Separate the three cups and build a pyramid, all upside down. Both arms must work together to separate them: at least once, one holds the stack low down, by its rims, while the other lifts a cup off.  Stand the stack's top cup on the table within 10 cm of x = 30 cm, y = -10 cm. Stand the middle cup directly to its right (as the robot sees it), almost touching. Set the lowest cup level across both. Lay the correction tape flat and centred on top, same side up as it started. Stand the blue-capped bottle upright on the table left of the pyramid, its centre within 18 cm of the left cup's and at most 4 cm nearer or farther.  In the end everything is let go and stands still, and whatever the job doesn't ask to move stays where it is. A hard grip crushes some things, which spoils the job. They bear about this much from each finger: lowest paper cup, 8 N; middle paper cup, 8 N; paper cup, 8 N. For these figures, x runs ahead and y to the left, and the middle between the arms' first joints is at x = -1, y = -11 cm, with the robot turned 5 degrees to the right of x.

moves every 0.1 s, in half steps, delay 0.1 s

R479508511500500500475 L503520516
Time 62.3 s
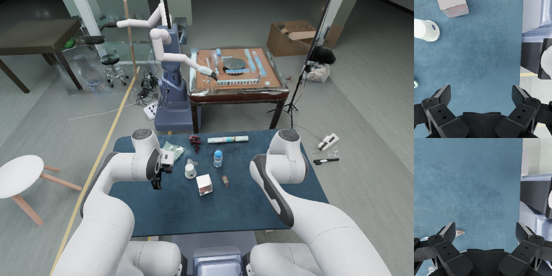C551 R567705348501600500499500400085e565619231 L442706351499600497499497400085e440618237

R458518521500498500475 L506540534500500496500
R440526532500498500478 L509560549
R440528534500500500487 L511560551500498494500
R442524532 L509552549
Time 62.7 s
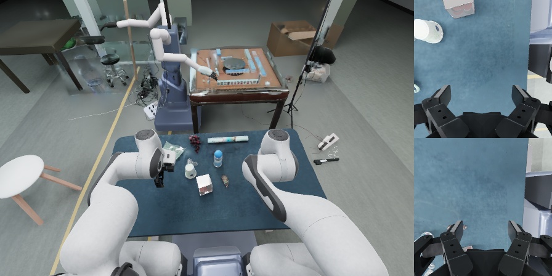C551 R558710353501600500500500400059e565617237 L443716359501600497500497400085e440615247

R440522530 L509550547500498494500
R440524532500498502500 L509554549500500494500
R442524532 L511556551500500494500
R442526532 L509554549500500494500
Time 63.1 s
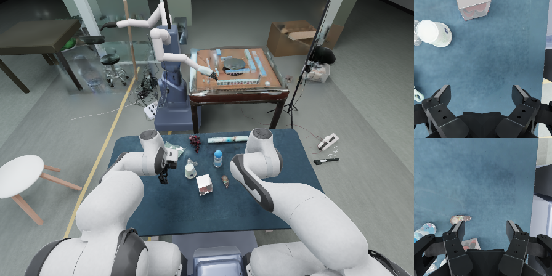C551 R546714359501600500502500400060e564614247 L444727368505600498500498400085e440612262

R440524532 L511554547500498494500
R440524532500498500500 L509554549
R442524532 L509556549502500496500
R442524532 L511552547503500492500
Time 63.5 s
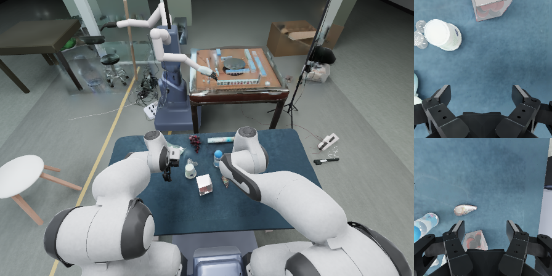C551 R534720366501600500503500400060e562612258 L446738378508600498501498400085e440612278

R440524532 L507548545501498488500
R442524532500498500500 L506534532504494476500
R444526532 L506522524506492466500
R442524532 L505516514507492460500
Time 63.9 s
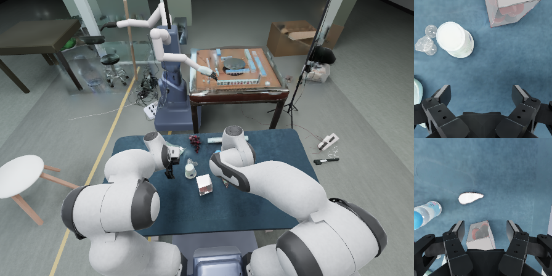C551 R521724372500600500504500400060e559612270 L448745384523597501505500400085e440614290

R442524532 L505516514507492460500
R442524532500498500500 L509518519507492460500
R444526532 L507518518507492462500
R444528532 L505516518507492462500
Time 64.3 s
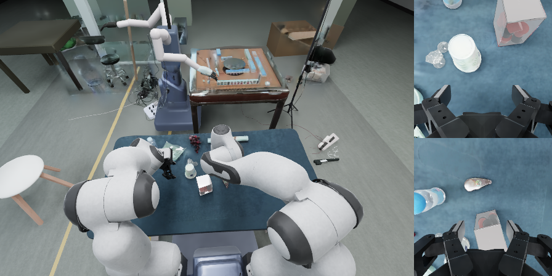C551 R510729378500600500505500400060e557613282 L449749387548587507512502401085e438616297

R442528532500498500500 L505516520507492460500
R442528530 L505518520507492460500
R442528530 L505518518507490462500
R444530530 L505516518507490462500
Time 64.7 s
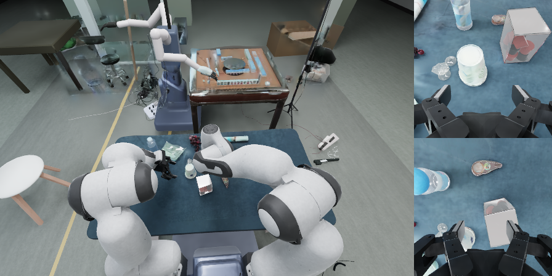C551 R498735384500600500506500400060e553617294 L450752390569570515519502402085e434620306

R444530532 L505516518507492462500
R444532532 L503516518506492464500
R444532532 L501516520506492466500
R444532530 L503508510503496480500
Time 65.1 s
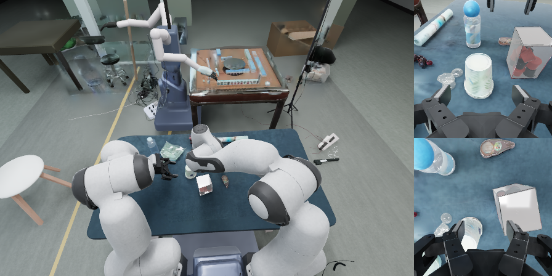C551 R486742389500600500506500400060e549623305 L451755393584550522526500403085e429626315

R448532531 L502504506502498494500
R469518520 L502496504
R473516516 L502496500
R475516516
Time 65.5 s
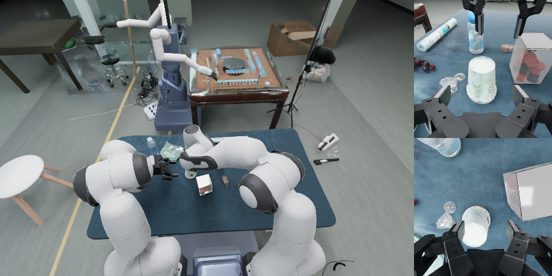C551 R478746394500600500506500400060e545629313 L451755394585547523526500403085e428628317

R467522518
R477518513
R487508511
R487506509
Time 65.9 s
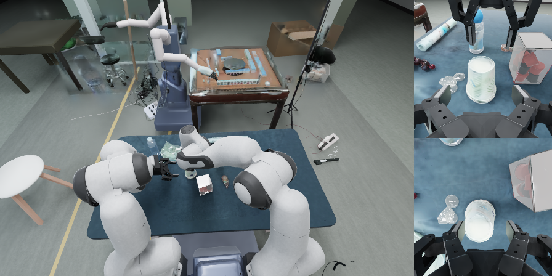C551 R473749396500600500506500400060e542633316 L451755394585547523526500404085e428628317

R483512509
R485514507
R489508507
R489504507
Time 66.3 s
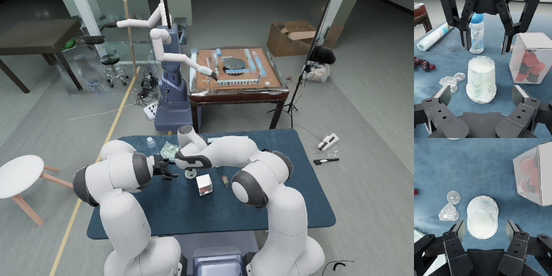C551 R471751398500600500506500400060e541635318 L451755394585547523526500404085e428628317

R487508507
R491508507
R498506504
hold
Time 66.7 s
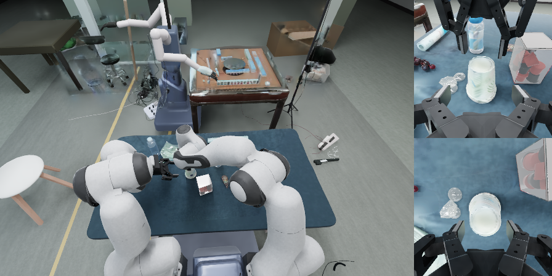C551 R469752399500600500505500400060e540636319 L451755394585547523526500404085e428628318

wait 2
R498518500 L514522505
R496534500 L528544508
R496546502 L537562511
R498546504 L535558512
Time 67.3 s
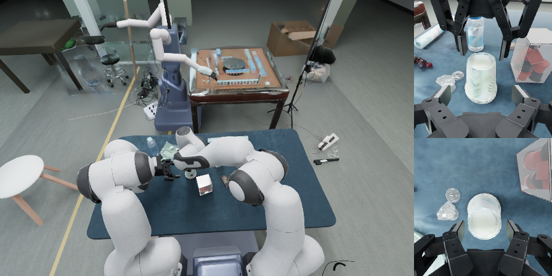C551 R468758398500600499506499400060e539638321 L456763395585547523526500403085e428631322

R500540504 L531550514
R498540502 L533552512
R498532502 L535546510
R498522504 L533536510
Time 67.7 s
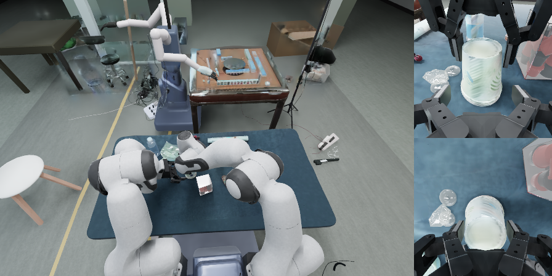C551 R469766398500600500506500400060e537641323 L463774397585547523526500403085e429638329

R498508504 L527522512
R500506502 L527518510
R500494502 L522514507
R500480502 L518510505
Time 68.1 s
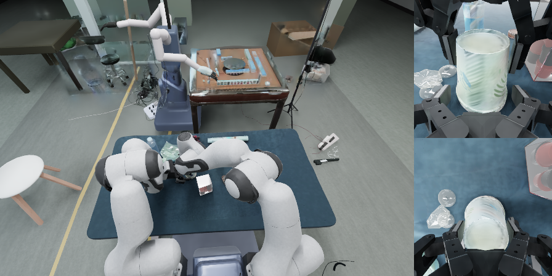C551 R468766399500600500505500400060e537642323 L469778399585547523526500404085e431642332

R500470502 L506502504
R500466498
R498482496
R500496496
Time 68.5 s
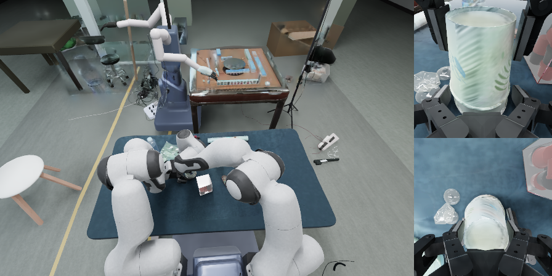C551 R468760399500600500505500400060e538640322 L470778399585547523526500404085e432642333

R500504498 L498500500500500500489
L498500498500500500489
L500500498500500500491
hold
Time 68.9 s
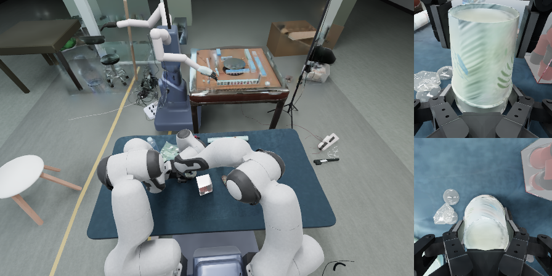C551 R468760399500600500505500400060e538639321 L469778399585547523527500404074e431642333

R500482500
R500462500
R502446498
R500450496
